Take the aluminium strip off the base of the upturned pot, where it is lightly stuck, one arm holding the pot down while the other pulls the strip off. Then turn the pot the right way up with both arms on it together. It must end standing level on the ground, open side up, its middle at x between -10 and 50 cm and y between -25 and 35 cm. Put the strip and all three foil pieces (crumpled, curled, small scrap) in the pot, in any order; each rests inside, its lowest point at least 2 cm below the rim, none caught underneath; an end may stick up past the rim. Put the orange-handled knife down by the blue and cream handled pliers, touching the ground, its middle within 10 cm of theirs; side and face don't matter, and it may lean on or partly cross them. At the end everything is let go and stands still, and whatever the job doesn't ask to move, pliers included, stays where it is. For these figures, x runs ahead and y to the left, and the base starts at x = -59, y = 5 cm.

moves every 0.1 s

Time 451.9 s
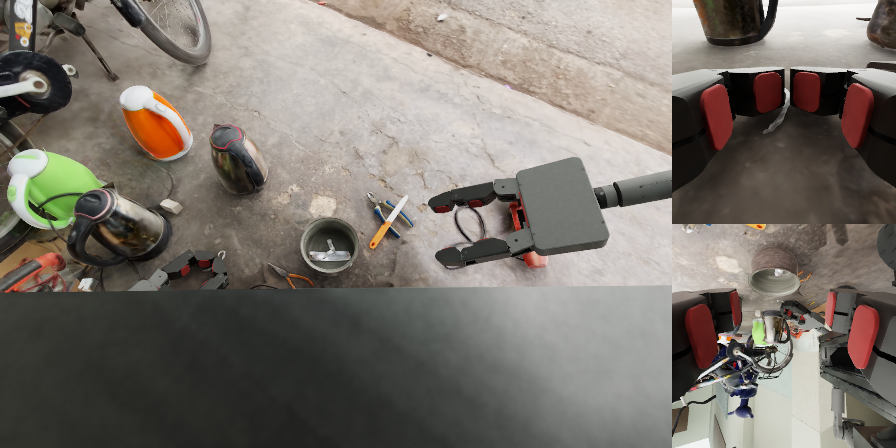C566 R556667319415553500499499400106e664571262 L409724323552532579582506443002e368623232 E500565

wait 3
L500499500
L500498500
L500496500
L500494500e511501452
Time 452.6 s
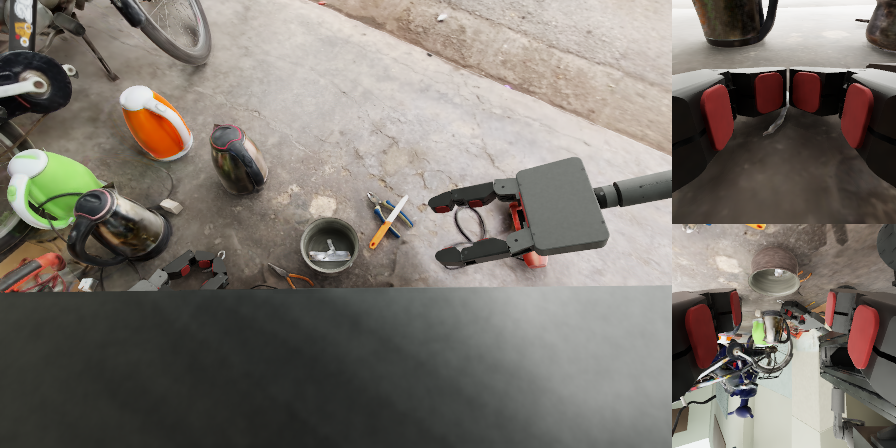C566 R556667319415553500499499400106e664571262 L409724323553532579582506443002e368623230 E500565

L500492500e514500442
L500492496e510497454
L500490496e506495465
L500487498e504494468
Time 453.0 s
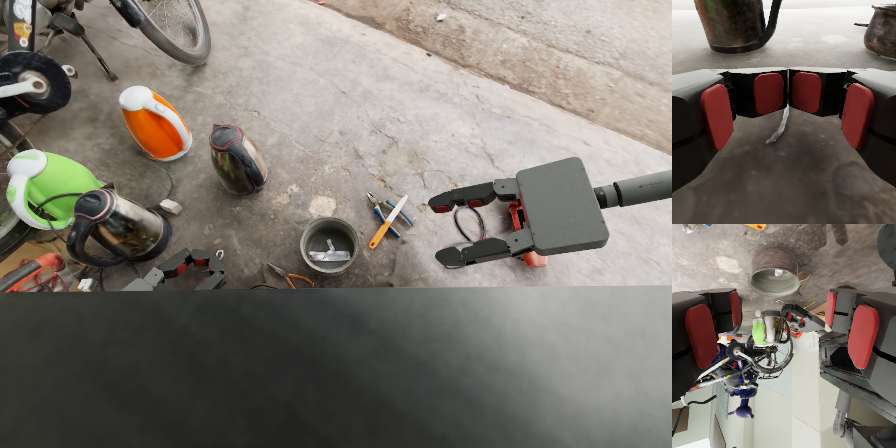C566 R556667319415553500499499400106e664571262 L408719323552532579582506443002e371622215 E500565

L500493498e502496480
Le501498491
Le501499495
Le501499495
L498501502499501500540e497499499
